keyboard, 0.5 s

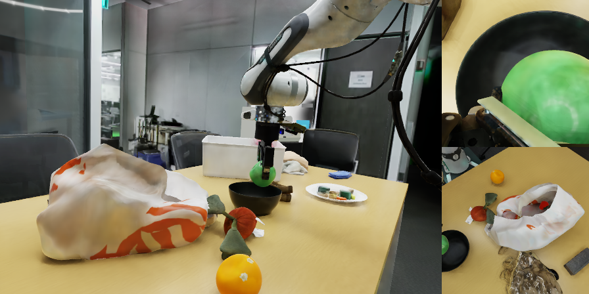R 148 204 863, 0 100 0, 2 0 -100, 77. Camera 317, 1 14 99, 100 -7 0

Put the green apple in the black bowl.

> f46 w1 x40
